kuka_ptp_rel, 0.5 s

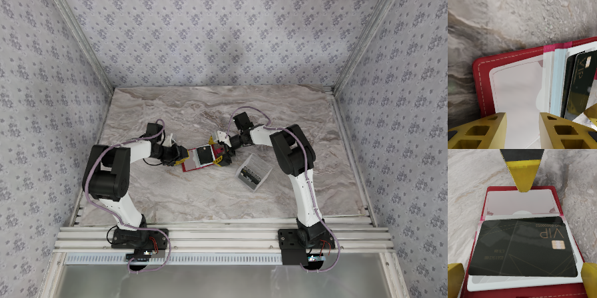R joints 28 130 82 -14 -60 -59, 350 44 29, -20 87 -44, 98 22 -1, 90. L joints -8 100 49 -18 37 -29, 324 164 24, 20 -62 -76, 19 -73 65, 23. Camera -167 -1 955, 50 0 -87, 0 -100 0

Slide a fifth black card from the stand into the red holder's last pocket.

R: PTP_REL {A1 0.11, A2 0.06, A3 -0.03, A4 0.92, A5 -0.10, A6 0.56}
R: GRIP(88.7)
L: PTP_REL {A1 -0.03, A2 -0.04, A3 -0.13, A4 0.05, A5 -0.13, A6 -0.13}
